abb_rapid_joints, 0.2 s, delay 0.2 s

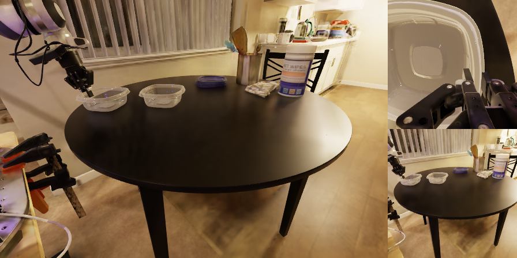R joints 27 18 13 -135 -33 146 38, 391 301 47, 12 -20 -97, -50 83 -24, 15. Camera 198 -506 248, 62 62 -47, 70 -72 -2
MoveAbsJ [27.4,17.9,13.1,-134.7,-33.0,146.3,38.1], vmax, fine, tool0;
g_MoveTo 15.0;

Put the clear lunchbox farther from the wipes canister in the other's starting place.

MoveAbsJ [26.4,11.7,14.9,-135.5,-27.6,141.9,33.3], vmax, fine, tool0;
g_MoveTo 0.0;
